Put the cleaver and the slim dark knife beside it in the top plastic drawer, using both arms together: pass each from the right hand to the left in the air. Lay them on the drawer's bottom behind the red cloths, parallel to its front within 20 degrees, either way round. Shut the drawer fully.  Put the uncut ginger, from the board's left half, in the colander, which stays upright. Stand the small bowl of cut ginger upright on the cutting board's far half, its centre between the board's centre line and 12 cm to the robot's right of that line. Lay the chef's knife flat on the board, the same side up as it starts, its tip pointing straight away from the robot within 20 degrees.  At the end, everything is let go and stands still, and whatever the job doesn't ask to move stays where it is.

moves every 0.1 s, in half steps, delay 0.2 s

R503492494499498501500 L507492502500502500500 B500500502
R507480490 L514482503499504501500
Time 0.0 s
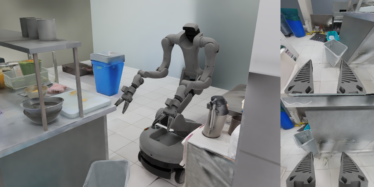C520 R456718723448565445428501570119e566659820 L538713639446561442426499567119e650659740 E500533

R516456479494492503500 L530464507497508503500
R523440472493490504500 L539450512499512504500
R529424466491488506500 L554434512499514504500
R534416461490484507500 L561424516496516504500
R533410459490484507500 L563420516494516506500
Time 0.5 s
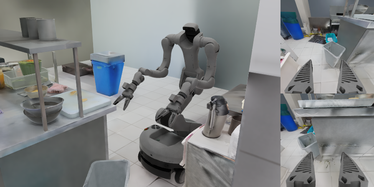C520 R459705717449559438424502565119e566660821 L546700640439558445431497573119e660659739 E500533

R532410461490486507500 L563422519496518504500
R530406457489484508500 L561420519496518504500
R530402454489484508500 L561420519496518504500
R530402457489486508500 L559422521496518504500
R532400455489484508500 L559422521496518504500
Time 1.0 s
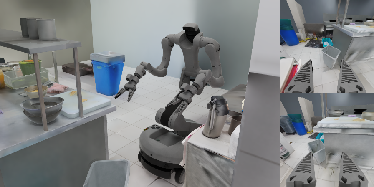C520 R468679706455549425415502552119e563660822 L564675643427550453445497583119e681653737 E500533

R532402455489484508500 L559422521496518504500
R529400455489486508500 L558422519496518504500
R529400455487484507500 L555424519496516504500
R530398457489484508500 L552426519496516504500
R526410461490488507500 L539442518496514504500e547462499
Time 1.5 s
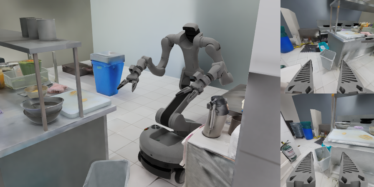C520 R475657696462539416409502541119e558658820 L578655646420545461456498590119e695645736 E500533

R526420464491488506500 L530456513497512503500e540466498
R516450476494492503500 L518480507500506500500
R507474490 L506496503
R506488494499498501500 L500500506
R507488493 L500500506
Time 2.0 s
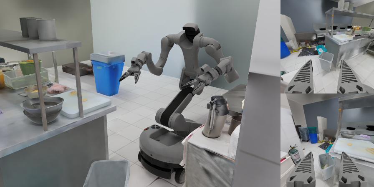C520 R480642689467532411406500535119e553656816 L585645648416542466463500593119e702639736 E500533

R509486492499496501500 L500498506501502501500
R507486493e486498503 L501498504e511488500
R504492496 Le510488499
L500504500
hold
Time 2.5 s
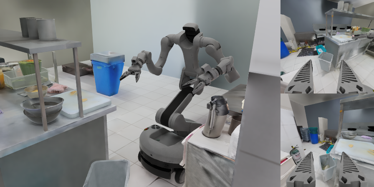C520 R481640688469531410406500533119e551655816 L585644649415542467463499593119e703638736 E500533

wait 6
B504497498
B508494496
B512491495
B515489496
B517487495
B517487494
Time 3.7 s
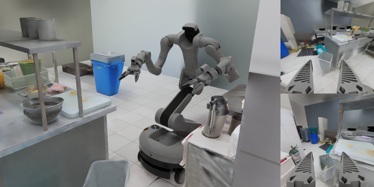C520 R478640688468531411406500533119e548655815 L582644649415542468464499593119e701638735 E500533

B517487494
B517487494
B517487494
B518487494
B518486494
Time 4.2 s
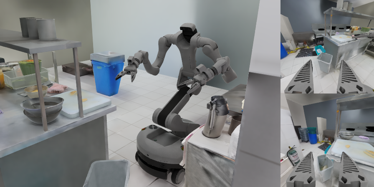C520 R471640689467531411406500535119e543655815 L574644648415542469465499594119e694638733 E500533

B518486494
B518486495
B517486495
B517487495
B517487494
